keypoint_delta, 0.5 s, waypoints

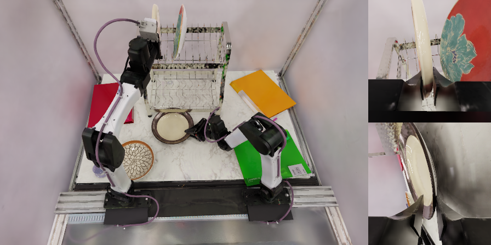R 12 937 513, -68 47 56, 45 88 -18, 22. L -119 540 712, 19 -2 98, 98 3 -19, 12. Camera 970, -1 85 52, 100 1 0

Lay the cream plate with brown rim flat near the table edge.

R503506499509519497489480505 L500501494487504502510504498
